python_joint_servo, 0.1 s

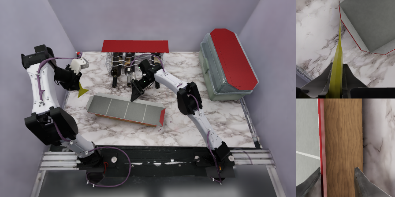R joints 37 152 136 -53 -63 -5, 332 130 67, -41 81 -42, 57 -13 -81, 32. L joints 22 95 100 -82 28 65, 317 388 221, 35 -34 -87, -71 -70 -1, 7. Camera -110 43 852, 49 -1 -87, -1 -100 0
right.servo_j([0.639, 2.656, 2.368, -0.921, -1.092, -0.081])
right.gripper.move(0.032)
left.servo_j([0.388, 1.664, 1.753, -1.432, 0.484, 1.138])
left.gripper.move(0.007)

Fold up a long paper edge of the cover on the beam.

right.servo_j([0.592, 2.493, 2.163, -0.780, -1.116, -0.059])
left.servo_j([0.294, 1.604, 1.686, -1.486, 0.521, 1.236])
left.gripper.move(0.000)
